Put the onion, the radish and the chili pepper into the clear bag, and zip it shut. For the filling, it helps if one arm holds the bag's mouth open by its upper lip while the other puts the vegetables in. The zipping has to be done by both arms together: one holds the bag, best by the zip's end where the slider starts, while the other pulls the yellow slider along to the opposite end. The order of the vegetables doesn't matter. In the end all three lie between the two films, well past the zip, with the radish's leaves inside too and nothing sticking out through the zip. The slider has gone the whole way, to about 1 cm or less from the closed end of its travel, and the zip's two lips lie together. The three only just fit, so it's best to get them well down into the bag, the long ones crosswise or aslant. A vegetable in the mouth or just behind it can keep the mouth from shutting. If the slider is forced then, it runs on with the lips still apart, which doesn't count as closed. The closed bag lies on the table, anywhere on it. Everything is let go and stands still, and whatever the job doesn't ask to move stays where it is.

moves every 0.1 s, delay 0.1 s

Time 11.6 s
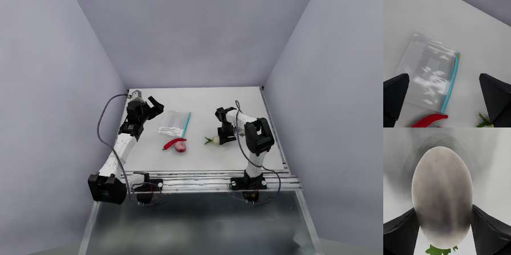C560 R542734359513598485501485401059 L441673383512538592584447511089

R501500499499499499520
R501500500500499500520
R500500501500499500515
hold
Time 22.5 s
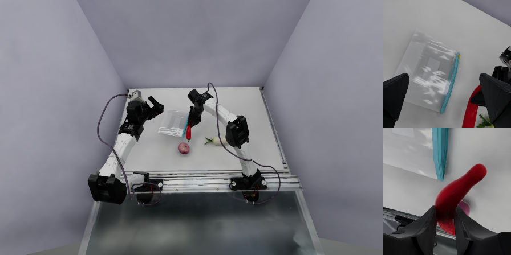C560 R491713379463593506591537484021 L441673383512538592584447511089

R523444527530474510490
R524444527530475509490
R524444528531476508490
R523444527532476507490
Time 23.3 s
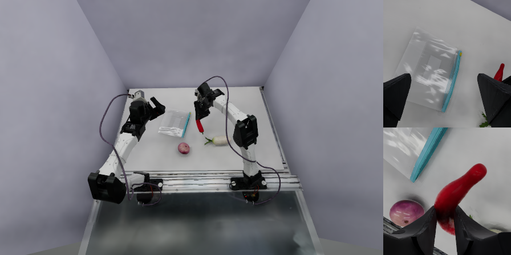C560 R504708389456588518587536535021 L445675383512541590587452510083

R524444529535477504490 L519515502494500527488
R524445528535477503490 L516514503495499528493
R523444528536478502490 L514516502495499529489
R521442528536478501490 L514518502494499530493
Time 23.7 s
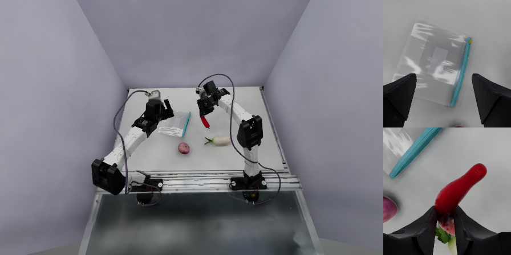C560 R511706394454585525578526557021 L455680384506549587596474508070

R522442528536479500490 L514519501494499530488
R522442529537479499490 L514518501495499530493
R523443528537479499490 L514519500495499529489
R523443528537479499490 L514519501495499529493
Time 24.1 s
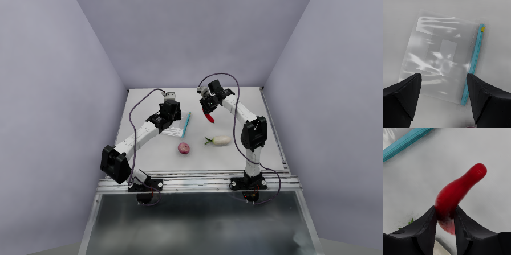C560 R517703400452582532567510574021 L464687384496555583600500505057

R523442529538479498490 L514519501495499529489
R522441529538480497490 L514520500495499530493
R522441529538481495490 L514521499495499530489
R521440529538481494490 L514521499494500531493
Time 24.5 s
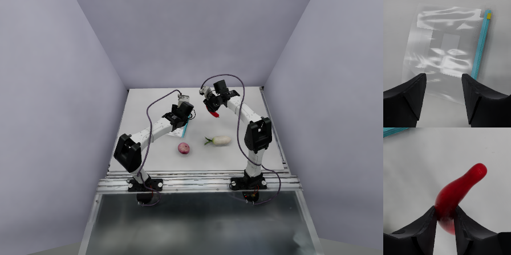C560 R523702405451578539553491584021 L473694386484558580597524502045

R522440528538482494490 L513522499494500531495
R523440528538482493490 L513522498494500531500
R524439527539482493490 L512523497495500531500
R523438528539482493490 L513523496495500532500
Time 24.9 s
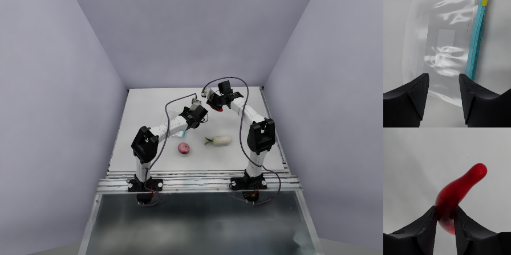C560 R529701411451574546537470588021 L482703387472558577588547497039

R516439522533486496490 L511521496495501531500
R509439518528490499490 L507517496495500528500
R504441513522493502490 L502512496496500525500
R503443509519495503490 L496502496498499519500
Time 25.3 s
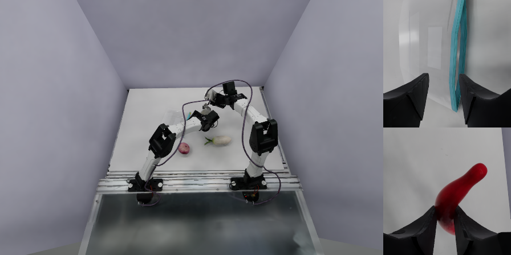C560 R534699415451570552525454585021 L491713387462555574575566490039

R503445507517496504490 L495499496499499517500
R503445506517497504490 L496498496500500515500
R502448505515498504490 L499500497500500514500
R503458504512499504490 L499502496500500514500
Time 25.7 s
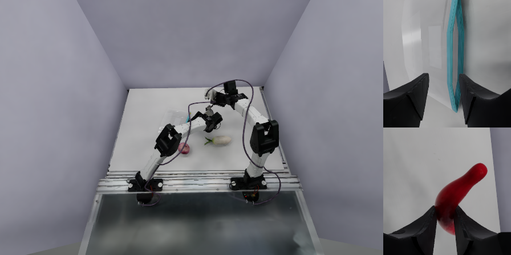C560 R534694417449566555522448583021 L492716388456552573567573488039

R502475502507499502490 L499502496500500513500
R501491502 L498500496500499513500
L498498496501499512500
R500503501 L498498497501499512500
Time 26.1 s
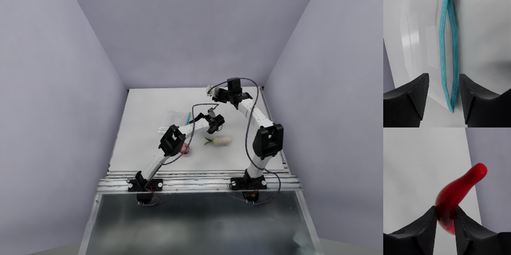C560 R534685417446559560522441578021 L495719388453551572562577486039

R500503500 L496496495501500510500
R500503500 L494494496501500509500
R500503500 L493492496502500507500
R500502501 L493491497502499507500
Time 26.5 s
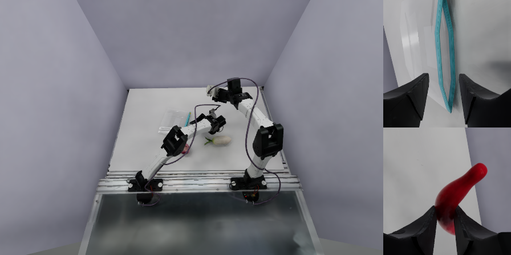C560 R534685417446559560522441578021 L496720388452550572559579485039

R500502501 L493492497502499507500
R501503501 L494491497502499507500
R501505500 L495493497502500505500
R501506499 L497496498501500504500
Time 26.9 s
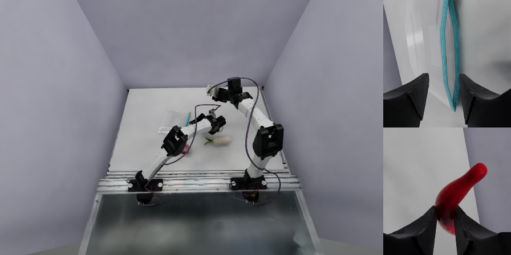C560 R534684418446558561523441577021 L495719387450548572556581486039

R500506500 L498499498
R500505500 L498500499
R501504500
R501502500 L500502500
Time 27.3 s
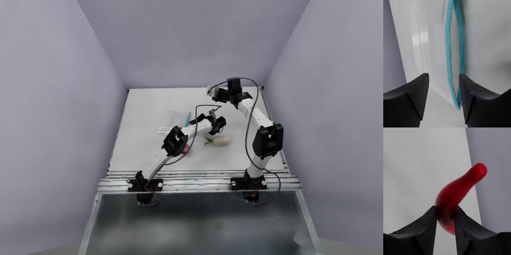C560 R534685418446559560522442578021 L494718387448545573554583486039

L501502501
L501502501
hold
hold
hold
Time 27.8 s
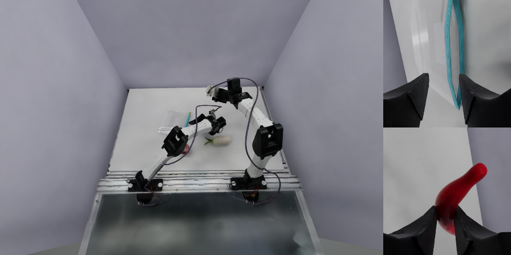C560 R534685418446560559522442578021 L494718387448545572553583486039

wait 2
L492506504500497499500
L483513507500494499500
L476520509500494499495
L472526509500495499495
L470526508500497500494
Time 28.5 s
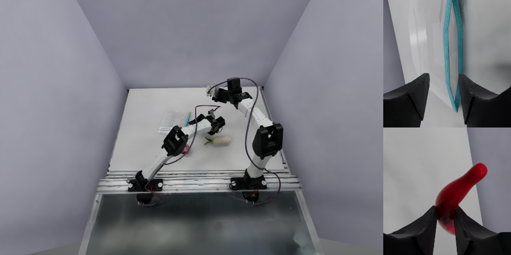C560 R534685418446560560522442578021 L492721387446545571554583488036

L477515508
L489499509503500496500
L494493509503500493500
L490495509502500494500
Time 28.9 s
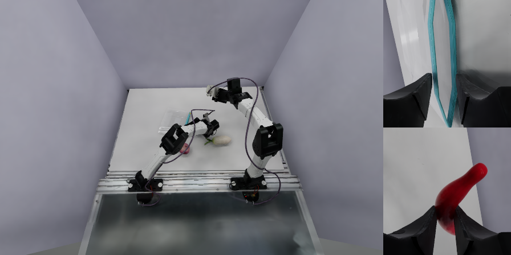C560 R534685418446560560522442578021 L485729388443543570550586488031

L490496507501500494500
L488497506500499495500
L489499506499499495500
L488500505498499495500
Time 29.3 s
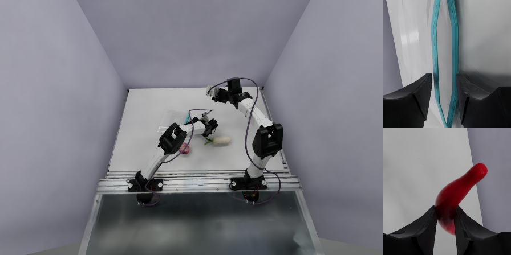C560 R534685418446560560523442578021 L483729389444542571552585490031

L489500503498499496500
L491500502497499496500
L494500501497500496500
L495501500497500496493
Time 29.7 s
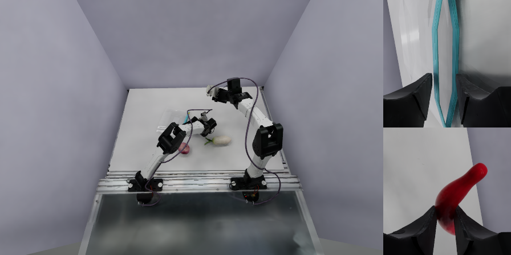C560 R534685418446560560523442578021 L481729390444542572552585491031

L496502500497500496493
L497503500497499496490
L498501500497499496495
L499502500498499496492
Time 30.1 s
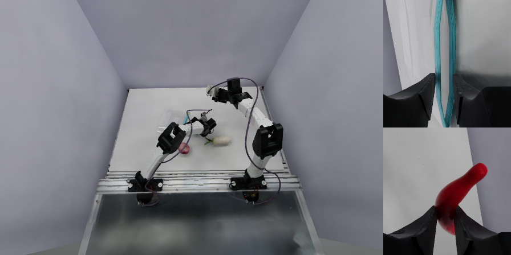C560 R534685418446560560523442578021 L481730390444543571552585490022

L500501500498500497495
L500501500499500497500
hold
L499499500499500498494
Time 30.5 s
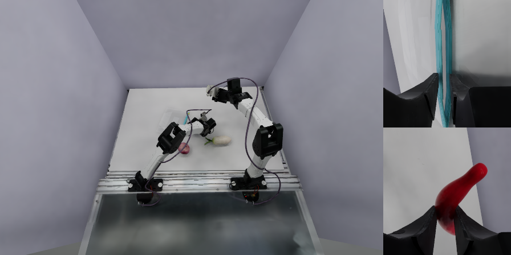C560 R534685418446560560523442578021 L481731390445544571553584489015

L499499500499500498494
L499499500499499498495
L498498500
L498497501
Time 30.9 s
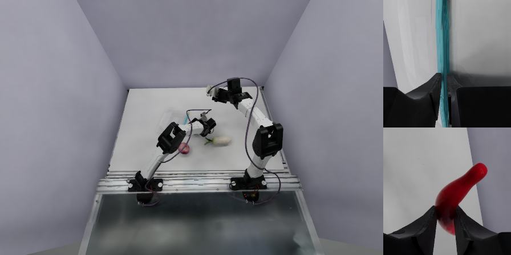C560 R534685418446560560523442578021 L481732390445545570554583488008

L498496500
L499496500
L499496500
L500496500500500500493
L500496500500500500493
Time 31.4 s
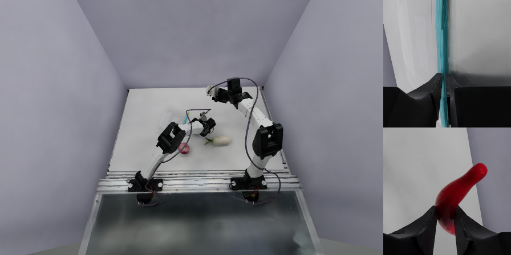C560 R534685418446560560523442578021 L481732390445546570555583488005

L500496500
L501496500
L501496500
L501497500
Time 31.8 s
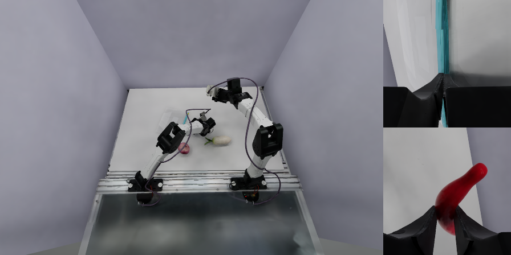C560 R534685418446560560523442578021 L480731390445546570555583488002

hold
hold
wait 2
L500499500501501500514
L500498501501502500508
